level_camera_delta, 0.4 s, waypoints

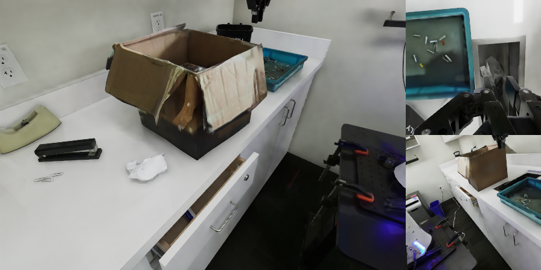R 187 157 811, 3 100 0, -70 2 -72, 24. Camera 439, -1 64 76, 100 1 0

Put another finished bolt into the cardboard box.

R583570591498427504499
